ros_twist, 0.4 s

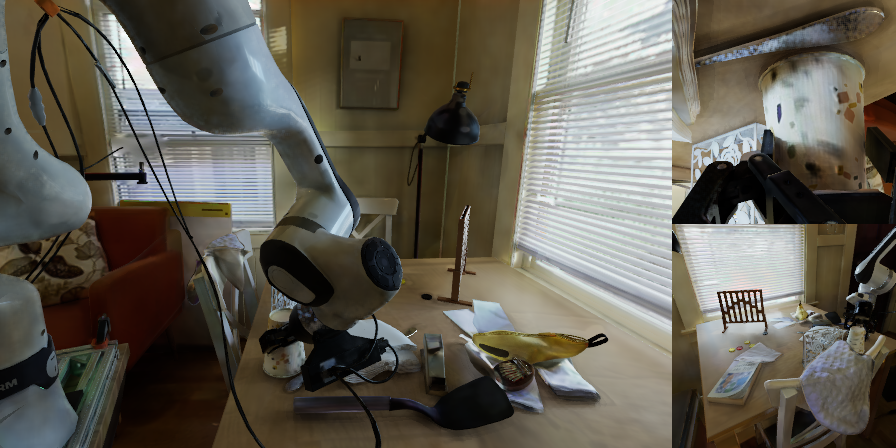R 398 48 60, -17 72 -68, -98 -22 1, 69. Camera 250 -526 424, 39 89 -21, 92 -40 1

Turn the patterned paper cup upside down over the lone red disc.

twist: {linear: {x: 0.000, y: 0.000, z: 0.000}, angular: {x: 0.00, y: 0.01, z: 0.01}}
gripper: {position: 0.069}
